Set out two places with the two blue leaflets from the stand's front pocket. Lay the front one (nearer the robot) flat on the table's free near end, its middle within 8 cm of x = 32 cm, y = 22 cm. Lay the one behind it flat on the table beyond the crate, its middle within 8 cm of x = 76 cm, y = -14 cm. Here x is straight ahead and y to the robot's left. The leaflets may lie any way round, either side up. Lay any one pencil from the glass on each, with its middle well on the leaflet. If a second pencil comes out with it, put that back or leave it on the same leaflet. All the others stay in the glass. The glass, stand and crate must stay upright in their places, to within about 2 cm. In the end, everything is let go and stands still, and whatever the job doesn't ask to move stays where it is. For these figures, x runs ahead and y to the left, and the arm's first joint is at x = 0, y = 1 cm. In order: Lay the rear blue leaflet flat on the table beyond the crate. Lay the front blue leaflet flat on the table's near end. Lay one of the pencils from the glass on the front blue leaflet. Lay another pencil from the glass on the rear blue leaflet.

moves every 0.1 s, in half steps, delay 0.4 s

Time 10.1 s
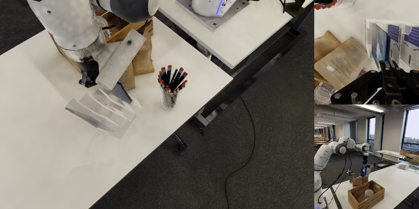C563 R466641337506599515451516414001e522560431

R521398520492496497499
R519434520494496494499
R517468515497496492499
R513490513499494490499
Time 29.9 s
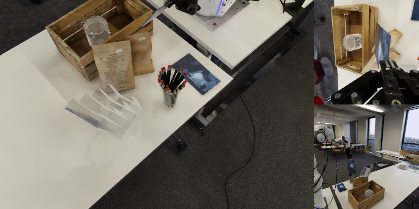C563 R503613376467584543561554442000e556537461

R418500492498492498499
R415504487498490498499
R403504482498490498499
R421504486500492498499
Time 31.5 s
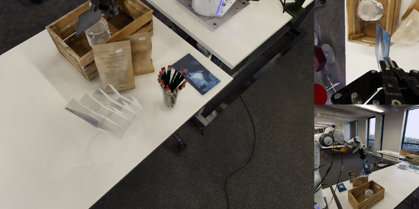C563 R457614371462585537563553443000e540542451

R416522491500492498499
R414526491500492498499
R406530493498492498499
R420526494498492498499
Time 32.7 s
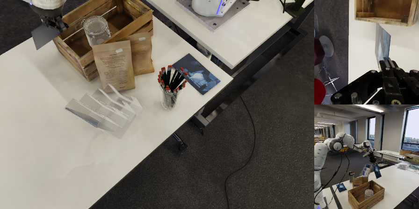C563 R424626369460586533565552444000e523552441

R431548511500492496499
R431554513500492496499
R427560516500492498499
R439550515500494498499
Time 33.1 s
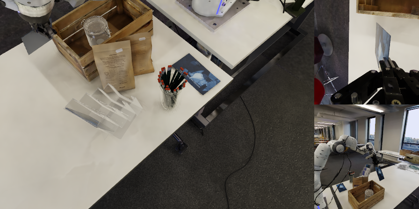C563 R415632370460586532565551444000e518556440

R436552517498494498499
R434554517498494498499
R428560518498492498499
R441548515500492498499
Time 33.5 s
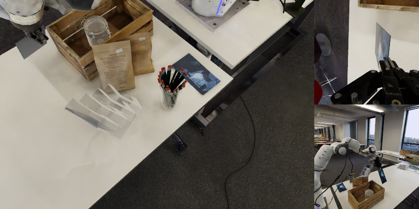C563 R406642372461586532566550445000e512562438

R441554515500492498499
R441560513500494498499
R441560513500494498499
R445572514500494498499
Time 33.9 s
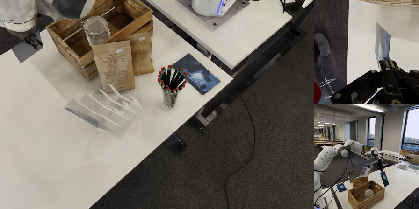C563 R398650375462587531567549444000e507567437

R449582512500492498499
R461564509500492498499
R482566499500494498499
R499568488
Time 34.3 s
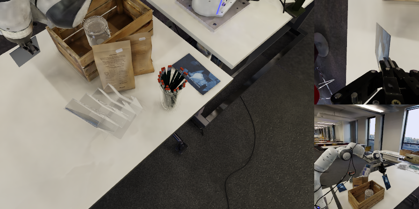C563 R392658376462587531567549444000e503572436

R505552488
R520552477
R532554470
R541560465
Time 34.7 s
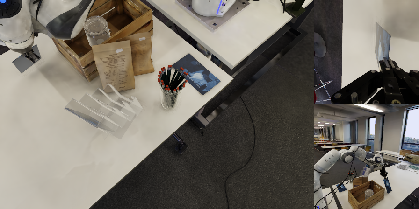C563 R389671377463588531569548445000e499579434

R549578466
R551590468
R550596472
R540584481496498496497
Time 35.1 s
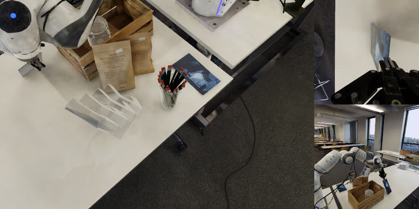C563 R392676373462587531569549446001e499582431

R531580490496498496500
R522574496496498496495
R520570500496500496494
R518566503496500496493
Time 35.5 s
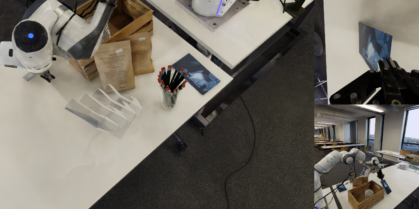C563 R398684367461586532568551447005e500584428

R516560503
R514554505
R511550507
R511548507
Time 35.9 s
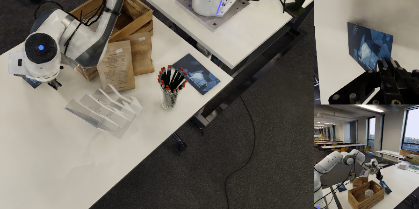C563 R401689365461587531568550447007e501586427

R510548507
R510546507
R507540509
R505534508
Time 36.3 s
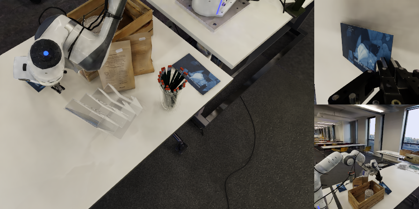C563 R402693364461587531568550447009e500588426

R503528508
R503524508
R503522508
R501520508
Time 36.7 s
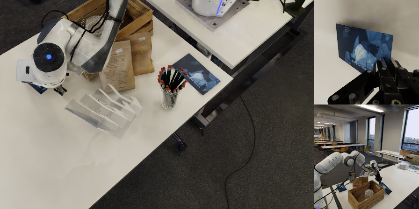C563 R403696364461587531569550447010e500589425

R503520508
R503516508
R506510506
R506504506
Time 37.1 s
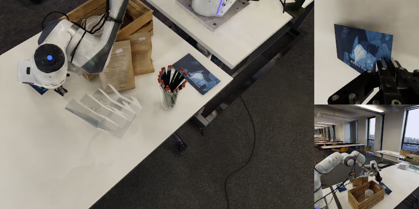C563 R403697364461587531569549447010e500590425

R504500504
R504498502
R504496502
R504496502
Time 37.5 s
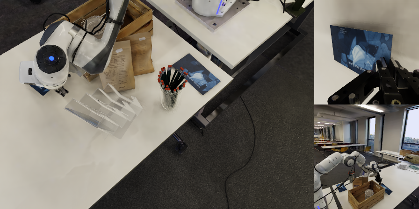C563 R403699364461587530569549447010e500590425

R504496502
R504496500
R504494500
R502494498
R502494498
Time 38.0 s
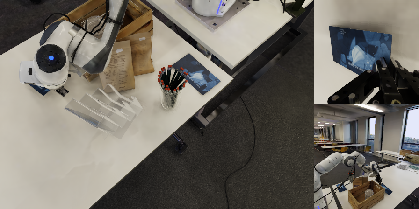C563 R403700365462588530569548446010e500590425

R504492498500498500526
R504488496500498500526
R513466493500498500526
R515442489500498500522
R529418490502496500513
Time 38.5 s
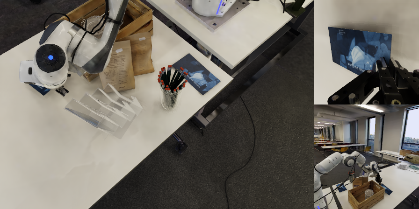C563 R403700365462588530569548446010e500590426

R544400495504494498500
R568390505506492496500
R585386513506488494500
R601382520507484492500
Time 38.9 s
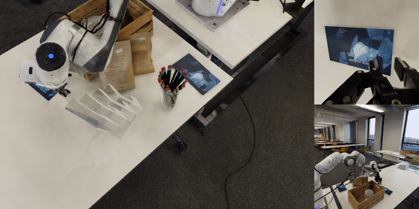C563 R405698363463588528569547445034e501588426

R612380525507482492500
R622382526509482491500
R628384526509482491500
R619402523507482492500
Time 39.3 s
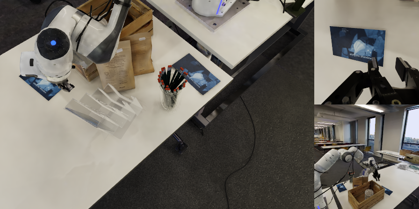C563 R416683361464590526573544448036e507574430

R603418518506484494500
R591432515506486496500
R561450513506488498500
R560456505504488498500
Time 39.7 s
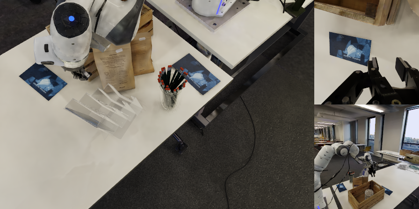C563 R432670361467591525579541454036e515562435

R562458499504488496500
R573454494504488496500
R557458492504490498500
R559458491504488498500
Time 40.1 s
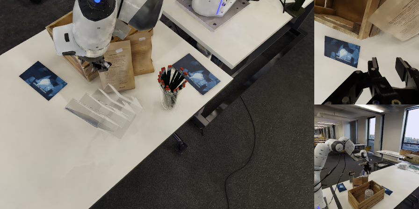C563 R447662362469592525582539459036e523553440

R563460487502488498500
R573460484502488498500
R555462486502490500500
R559462485502488498500
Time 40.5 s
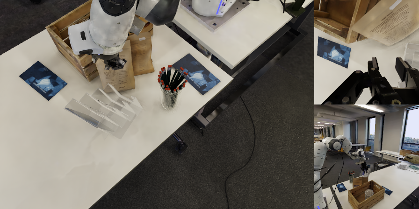C563 R459658361470592525586537464036e529549442

R564464483502488498500
R572466480502488498500
R556468482502490500500
R558470478502490498500
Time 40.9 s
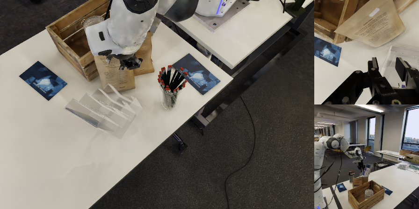C563 R471656359471593524588535468036e534546444

R562470477502490498500
R572472472500490498500
R556472476500492498500
R558474474500492500500
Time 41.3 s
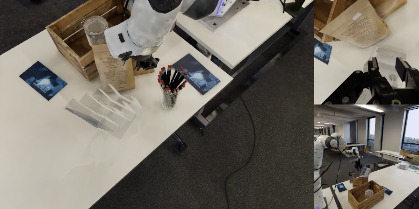C563 R481655357472593523590534473036e537545445

R562474473500492498500
R573476468500492498500
R556478470500494500500
R559478468498494500500
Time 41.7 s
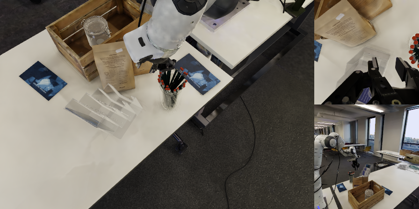C563 R493654354474594523592531477036e540544445

R561478467498494500500
R569480465498494498500
R557478468
R551480468498498500500
